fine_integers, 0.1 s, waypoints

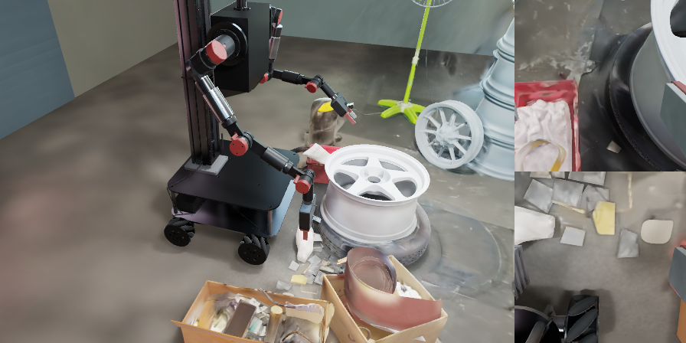R 455 -355 311, 6 0 -100, 1 -100 0, 70. L 542 398 503, 73 0 -68, 2 -100 2, 70. Base. Camera 630 -1594 1467, -25 79 -56, 95 31 0
45509,-35466,31133,-31364,-232,-885,7000,54225,39810,50262,28766,439,12452,7000,0,0,0

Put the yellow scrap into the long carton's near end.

43920,-35667,30214,-31458,-171,-73,7000,54207,39846,50264,28782,439,12446,7000,-101,-59,1
